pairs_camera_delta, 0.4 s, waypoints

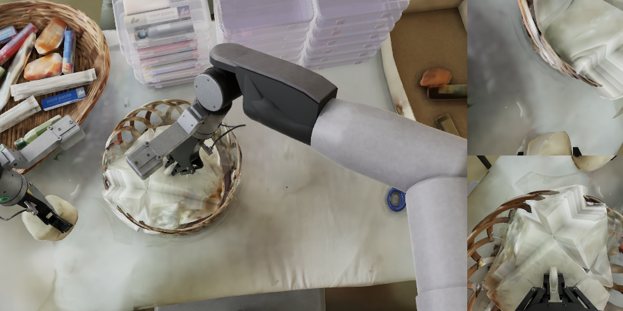R -114 22 960, -37 50 78, -64 -75 17, 9. L -341 109 969, 17 38 91, 69 61 -39, 68. Camera 1042, 0 -22 -98

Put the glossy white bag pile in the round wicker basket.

R: position x=-4 y=+5 z=+13 rotation rx=+10.4 ry=+15.1 rz=+3.1 grip=-9 | L: position x=+0 y=+0 z=+0 rotation rx=-0.1 ry=-0.1 rz=+0.0 grip=-41
